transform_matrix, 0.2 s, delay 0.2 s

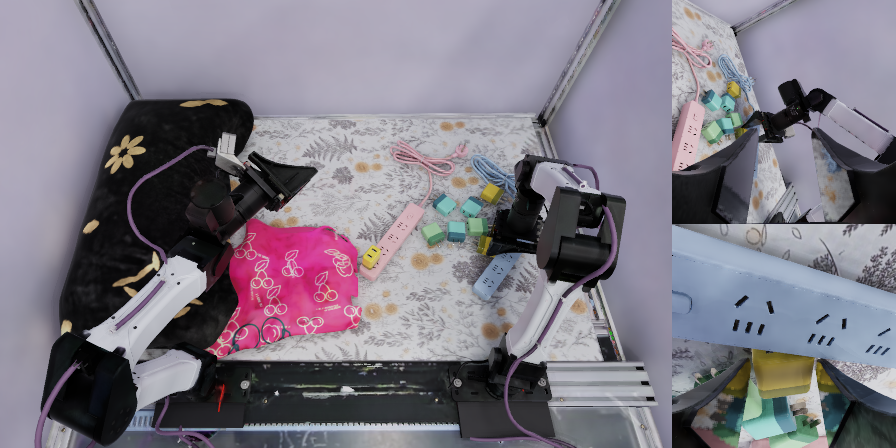R 319 -353 28, -17 -5 -98, -93 33 15, 50. L 317 83 313, 76 -65 2, -30 -31 90, 43. Camera -178 19 964, 51 1 -86, 0 -100 -1
right matrix: -0.316 -0.934 -0.169 0.319 -0.944 0.327 -0.045 -0.353 0.098 0.145 -0.985 0.028; gripper: 0.050
left matrix: 0.583 -0.296 0.756 0.317 0.691 -0.309 -0.654 0.083 0.427 0.904 0.024 0.313; gripper: 0.043

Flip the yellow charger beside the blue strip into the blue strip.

right matrix: -0.302 -0.940 -0.158 0.322 -0.949 0.313 -0.047 -0.354 0.094 0.135 -0.986 0.028
left gripper: 0.044
